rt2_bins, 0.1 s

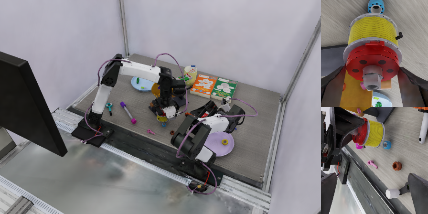R 197 -200 155, 48 83 -29, 28 -46 -84, 86. L 211 -4 108, 2 0 -100, -75 66 -1, 59. Camera -623 -412 1006, 65 33 -69, 45 -89 0

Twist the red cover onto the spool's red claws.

0 128 128 128 128 128 128 0 127 127 126 128 128 128 203
